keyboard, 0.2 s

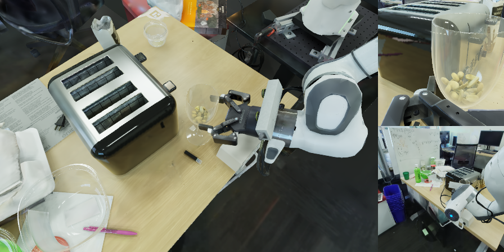R 45 498 298, -91 23 35, 35 -1 94, 87. Camera 632, 1 89 46, 100 -1 0

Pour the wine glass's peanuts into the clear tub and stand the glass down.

> a3 f1 w4
